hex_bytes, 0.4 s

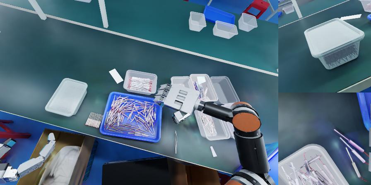R 219 550 160, 39 92 -1, 40 -18 -90, 63, tips -100 -56 142, -115 -135 144, -87 -150 140, -60 -166 137. L -413 525 8, -7 35 93, 100 -1 7, 107, tips -104 45 145, -136 173 142, -106 187 141, -75 199 139. Camera 631, 9 90 42, 100 -10 0

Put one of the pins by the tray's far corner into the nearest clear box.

8018067FC80080080086D8008008008008008008008008008008008008008008008008008003FE800800800800800800800800800800800800
